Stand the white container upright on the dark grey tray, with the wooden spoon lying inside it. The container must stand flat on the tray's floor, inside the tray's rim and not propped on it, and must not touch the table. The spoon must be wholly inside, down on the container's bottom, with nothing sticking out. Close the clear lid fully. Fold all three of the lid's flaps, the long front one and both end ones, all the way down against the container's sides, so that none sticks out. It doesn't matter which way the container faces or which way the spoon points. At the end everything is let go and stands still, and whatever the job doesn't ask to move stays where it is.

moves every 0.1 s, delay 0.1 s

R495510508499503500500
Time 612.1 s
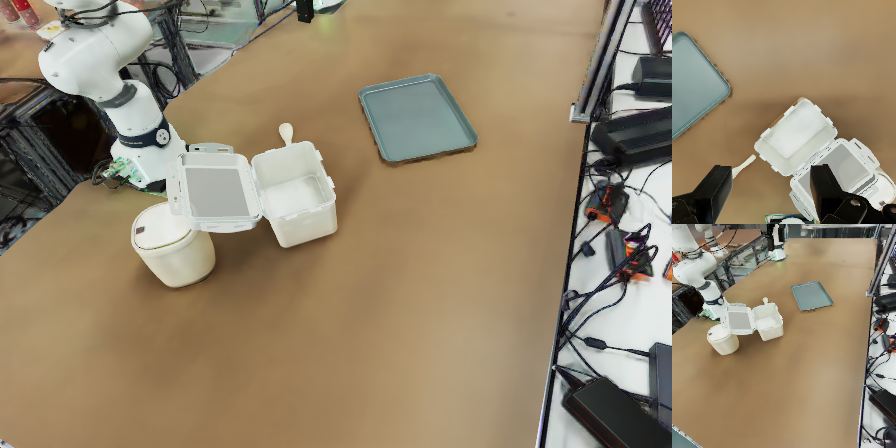C548 R490568422493600506456503410064e388518464

R491519516499506499500
R483535529498512498500
R475545541497516498500
R467551550496519497500
R462553554496520497500
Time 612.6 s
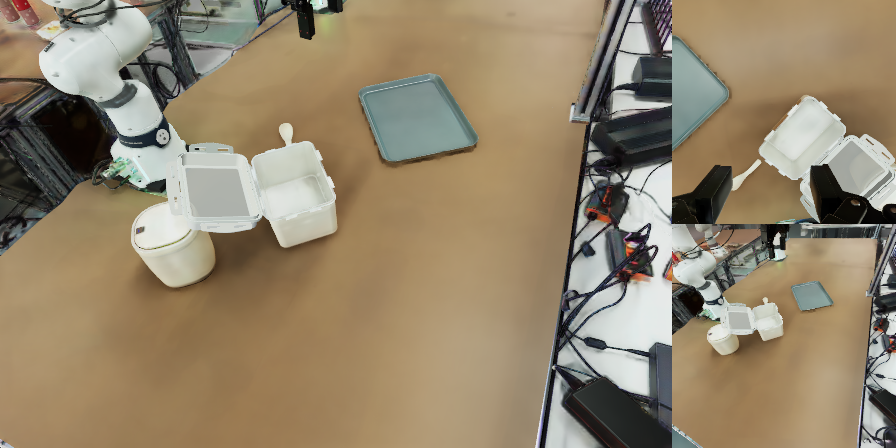C548 R489579428493600505448501415064e383516467

R459554554496520496494
R459554553497520495494
R460554551497520495492
R462554549497521495500
R463554548497521496500
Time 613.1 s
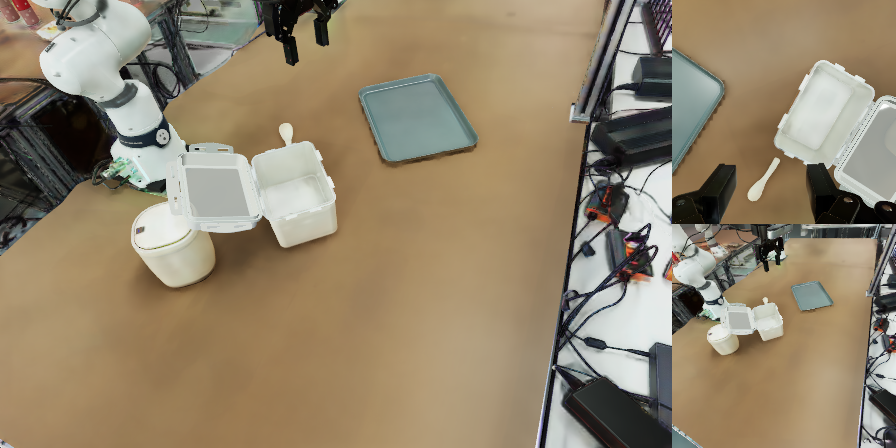C548 R479599446496600502429499429057e367514477

R464553548497521496500
R465552547498520497500
R466551547499520497500
R467550545499520497495
R468550544499521497495
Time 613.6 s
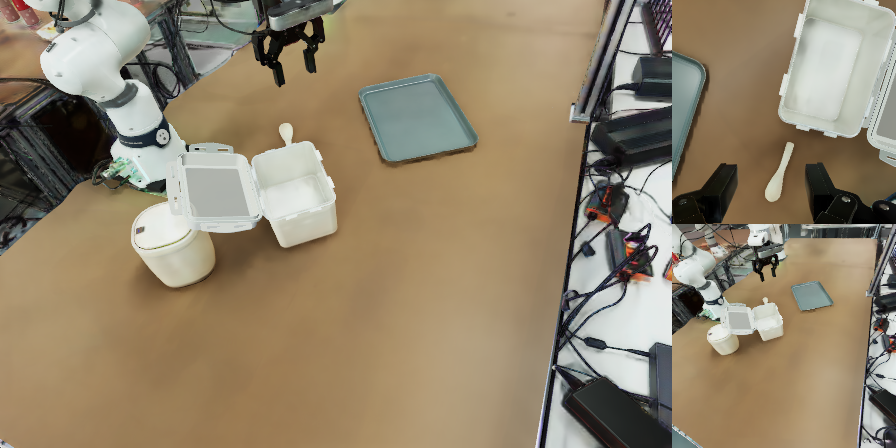C548 R468621464497600501415498448056e357514484

R469551543499521497494
R469551542499522497500
R472551537499520497500
R475550533498519497500
R480550525499513497500
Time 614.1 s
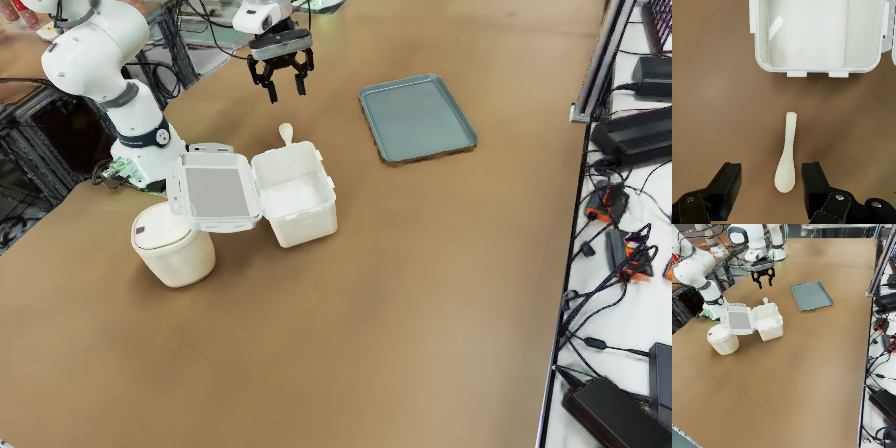C548 R457642480497600501405498470050e354515487

R485551520499509498500
R492547513500505499500
R497544509501504500500
R501536507502503500500
R503529503502503500500
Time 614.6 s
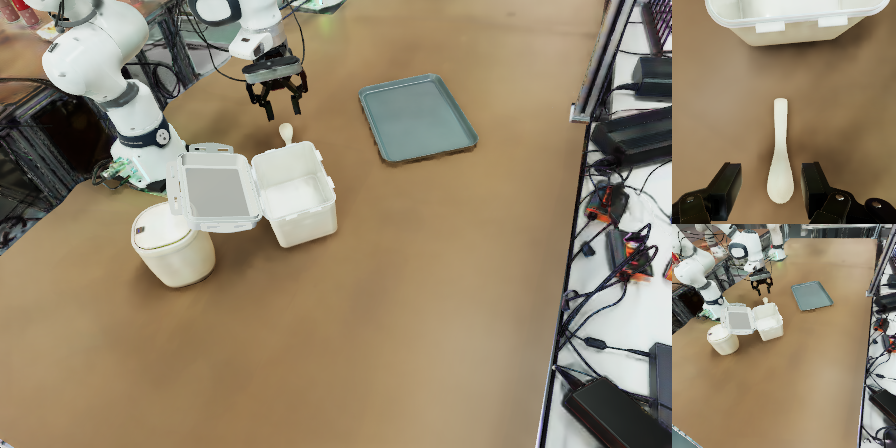C548 R452659485500600499403499478049e360515487

R503520501
R502514499
R502507499
R502503498
R502501498
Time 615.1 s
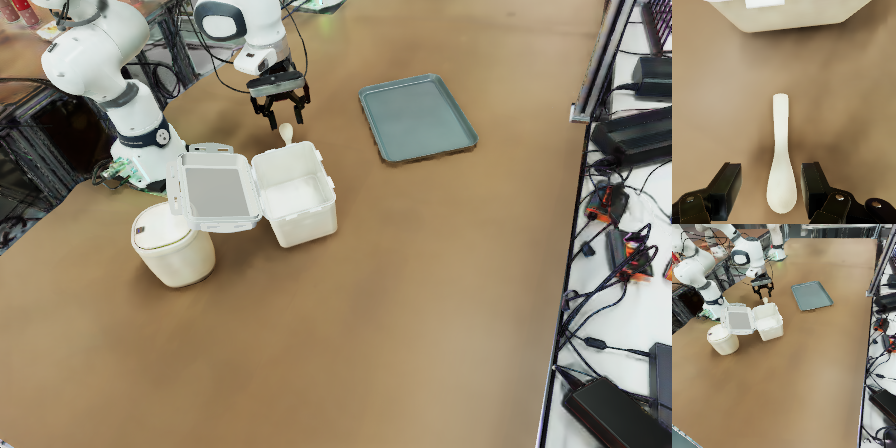C548 R452666487499600502402499479049e369514484

R502500498
R502500498
R502500497
R502500497
R501500498
hold
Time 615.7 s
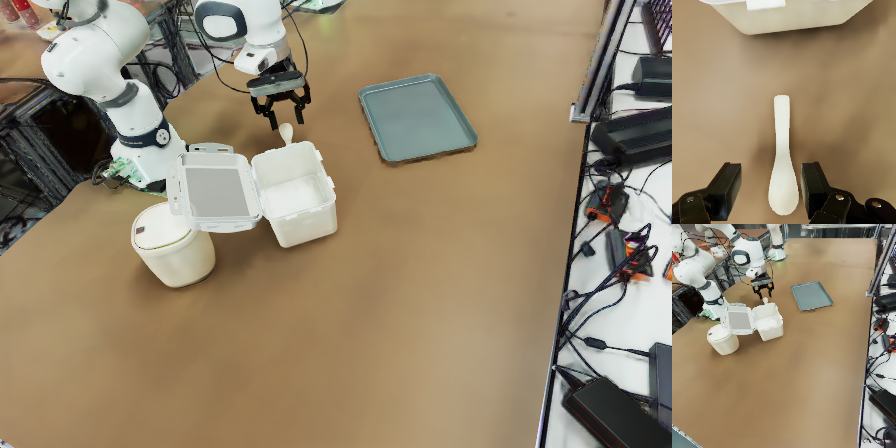C548 R453666486499600500402500480049e369514485

hold
hold
R497510499500499500493
R493519499500499500493
R493519499500500500493
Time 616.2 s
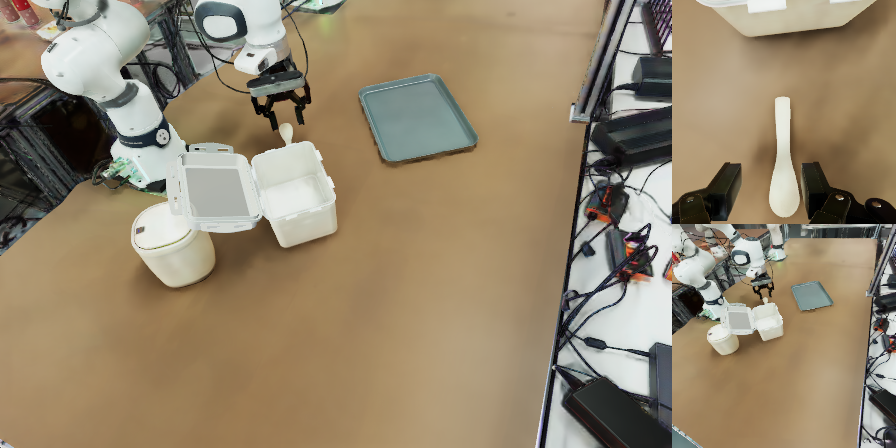C548 R453666486500600500402500480046e370514484

R492522500500500501495
R494521500
R496518501
R497517501
R498515501
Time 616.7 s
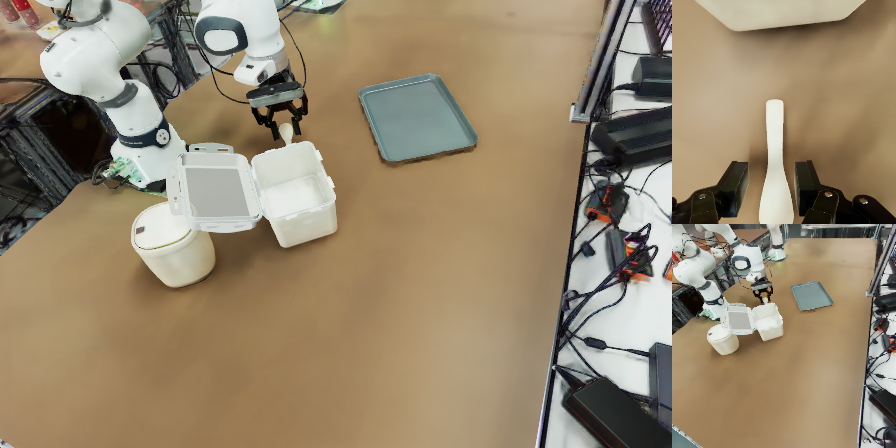C548 R451673485500600499402500479038e376515482

R498514501
R498513501
R499510501
R499510501
R499510501
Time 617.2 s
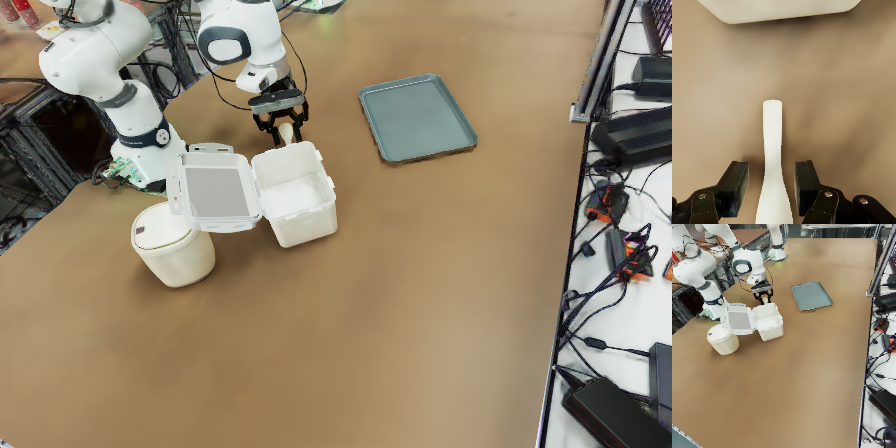C548 R450677485500600499402500479038e382516479

R499508501
R499505501
R500503500
hold
hold
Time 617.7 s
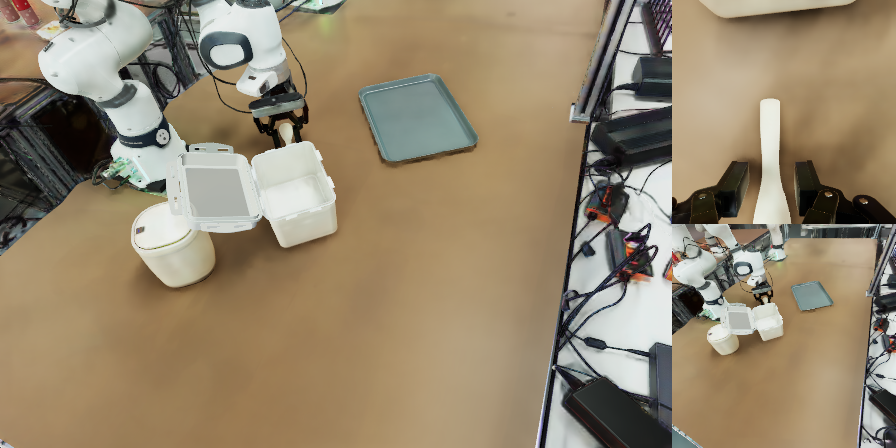C548 R450679486500600499402500479038e385516477

hold
R501501499501500500461
R501501500501500500461
R501501500501500500461
R500501500501500500473
R500500500501500500483
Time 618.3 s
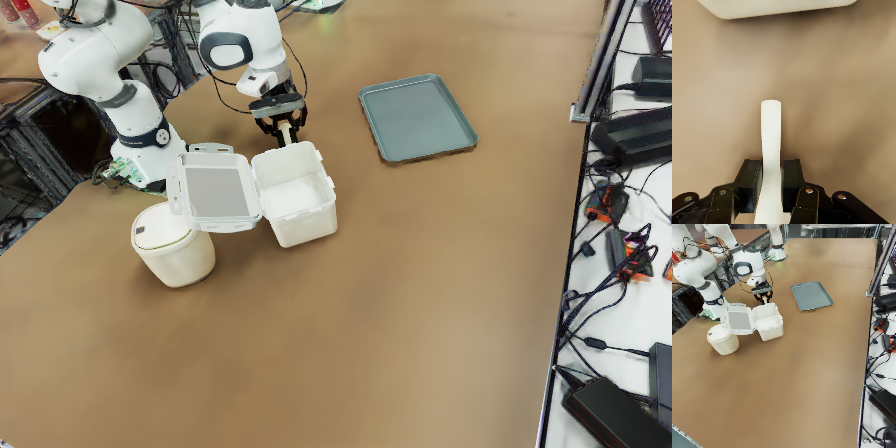C548 R450679485500600499402500480016e385516477

R500500500501500500483
R500500500501500500483
hold
hold
hold
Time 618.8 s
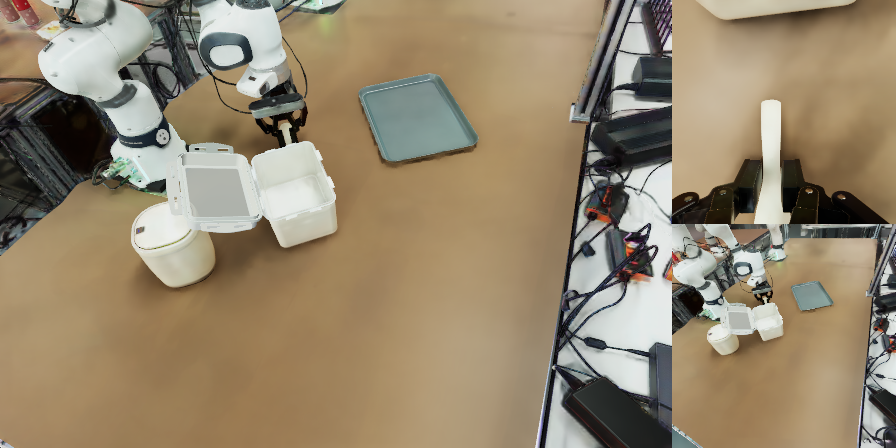C548 R450679485500600500402500480016e385516477

hold
hold
hold
hold
hold
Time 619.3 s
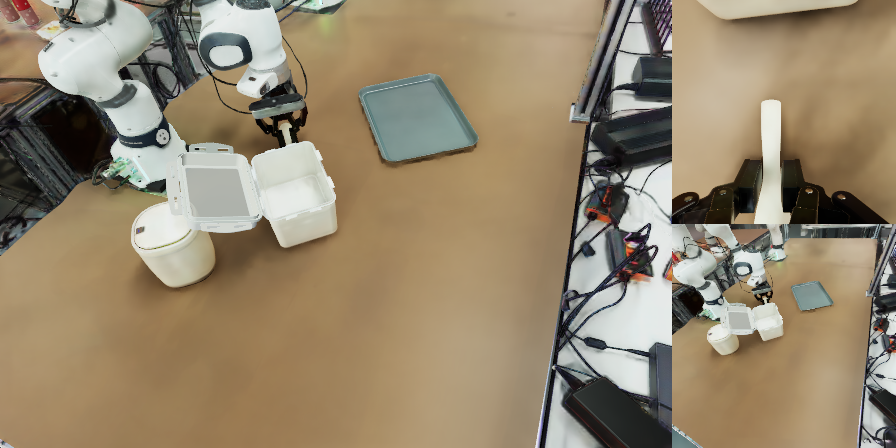C548 R450679485500600500402500480016e385516477

R499487500
R499473500
R499449500
R499426499496499500490
R501409497495499498490
R500401494494499497490
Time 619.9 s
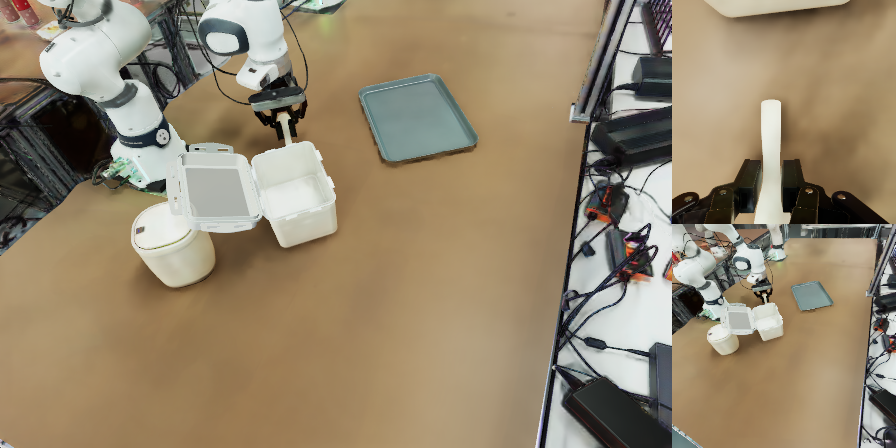C548 R451671487496600505402497480016e375515482

R497400492495499496490
R495404491496500497490
R496413483497498497490
R498421476498495498490
R502439460498489498490
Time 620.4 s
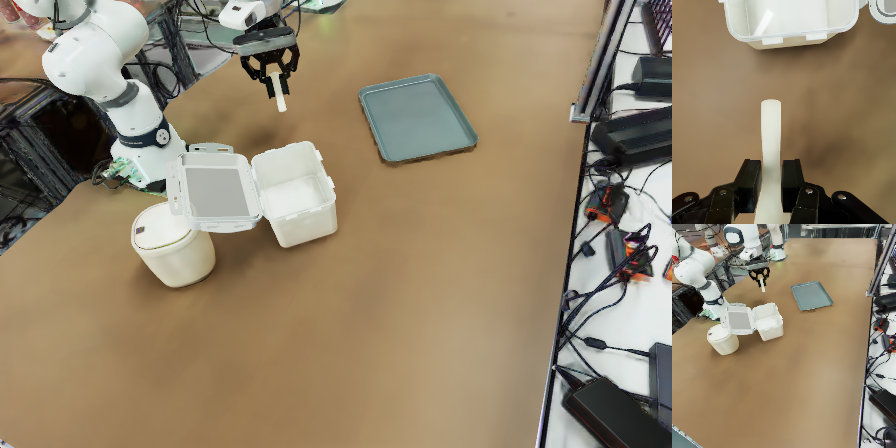C548 R452638485499600502403499477016e344518492

R505454446497483499490
R507471432496479500490
R508483424496476502490
R510491420496475502490
R513495420497474503490
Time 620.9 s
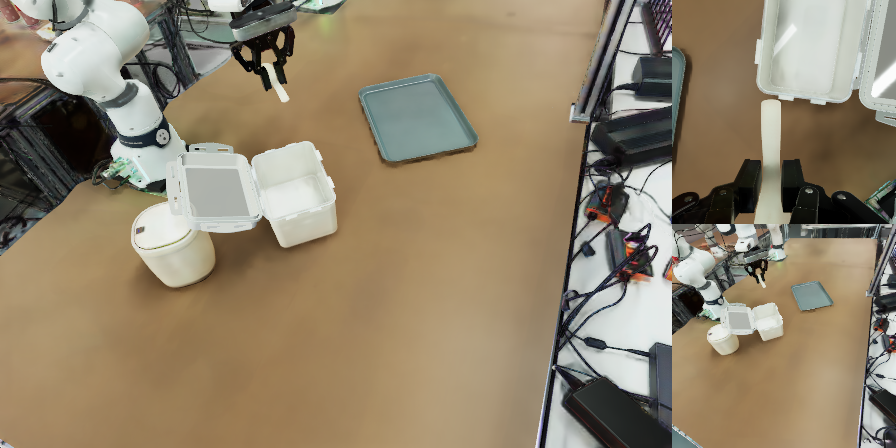C548 R455624466503600502411503454016e341519490

R517498420497473503490
R519499420497473503490
R519504426497474502490
R518508432497475502490
R514521446497482502490
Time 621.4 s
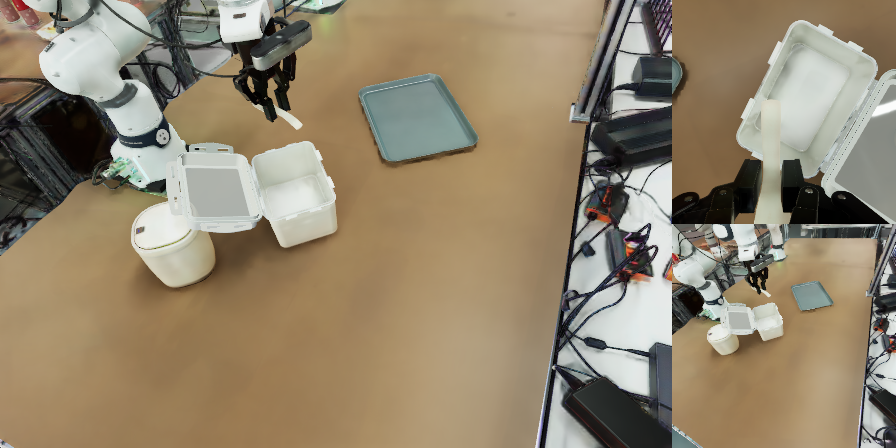C548 R460625440502600503433503426016e354515482

R510532458496489502490
R506537472496495502490
R503537483496497502490
R500529489497498502490
R497522492497499502490
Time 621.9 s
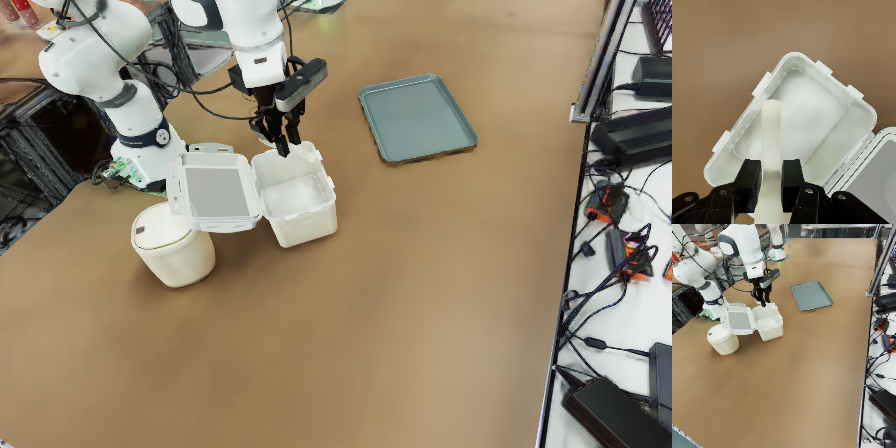C548 R464638428501600503442503418016e367514474

R496512493496500501490
R496506493496500501490
R496500493496500501490
R496497494496500501490
R496496494496500501490
